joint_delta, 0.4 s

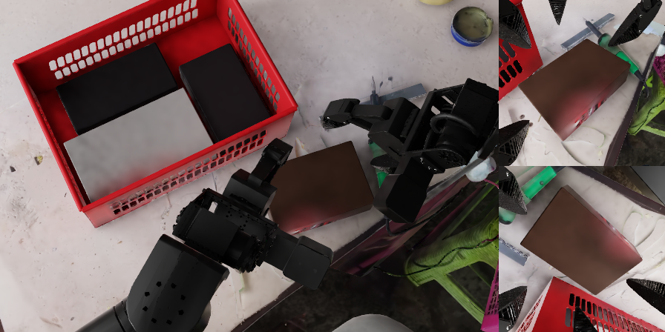R joints -13 -55 27 -107 36 -14 59, 441 -218 54, 33 36 -87, 65 58 48, 92. L joints -41 25 -75 -108 -50 28 -59, 422 -95 59, 37 -43 -82, -55 62 -57, 92. Camera 155 30 1063, 28 -10 -95, -33 -94 0

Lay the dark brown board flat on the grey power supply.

R496525516496521517504500 L502473490527493499512500
